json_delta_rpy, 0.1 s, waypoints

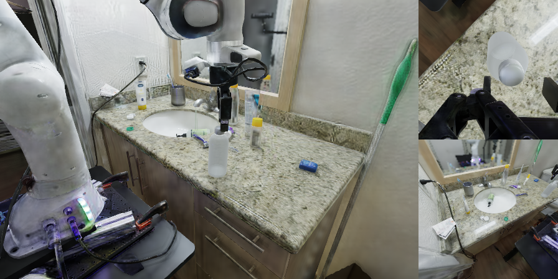R 363 -216 163, 1 0 -100, 72 69 1, 62. Camera -87 -574 398, 66 60 -44, 68 -74 1

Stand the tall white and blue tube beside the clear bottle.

{"arm": {"position": {"x": 81.8, "y": 28.4, "z": 52.6}, "rotation": {"roll": -0.2, "pitch": 0.7, "yaw": -0.5}}}
